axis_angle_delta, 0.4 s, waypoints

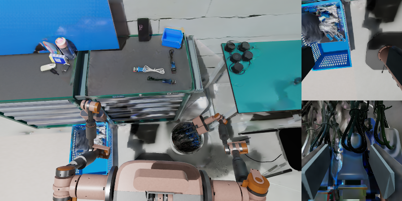R 414 -304 361, -23 56 -80, 92 39 0, 42. L 374 412 700, -6 -1 -100, 0 -100 1, 78. Camera 73 31 1863, 38 2 -93, 4 -100 0

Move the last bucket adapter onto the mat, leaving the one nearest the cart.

right position: -0.1 0.4 -1.4; rotation: 0.71 -0.20 -0.67 0.2; gripper: 4.2
left position: 0.0 0.0 0.0
